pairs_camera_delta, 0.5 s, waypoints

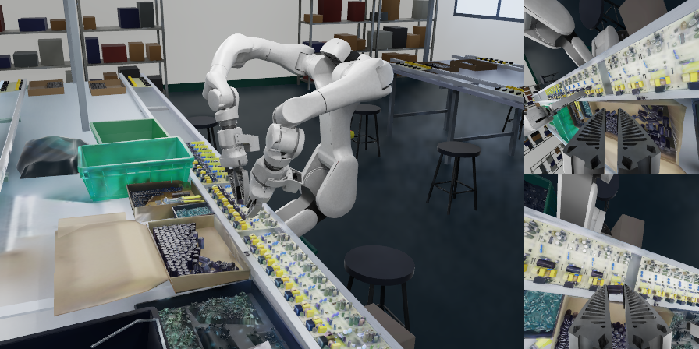R -65 83 1788, 17 98 14, 57 2 -82, 35. L -36 104 1590, -28 56 78, 0 81 -59, 26. Camera 826, 0 -94 -34

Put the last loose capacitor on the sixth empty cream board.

R: position x=+23 y=+39 z=-10 rotation rx=+10.7 ry=+12.1 rz=+15.0 grip=-5 | L: position x=+13 y=+10 z=-41 rotation rx=-7.3 ry=+1.2 rz=-3.4 grip=+1
